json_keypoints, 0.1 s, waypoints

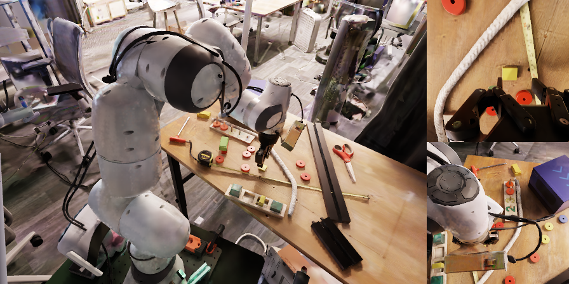R 498 -133 54, -1 0 -100, -100 3 1, 49. Camera -183 -295 781, 64 36 -68, 48 -88 -1
{"arm": {"points": [499.9, -132.7, 173.6, 532.9, -133.8, 53.2, 464.0, -131.5, 54.0]}}

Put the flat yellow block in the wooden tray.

{"arm": {"points": [504.6, -132.8, 149.5, 538.9, -134.9, 29.5, 470.4, -132.8, 29.4]}}
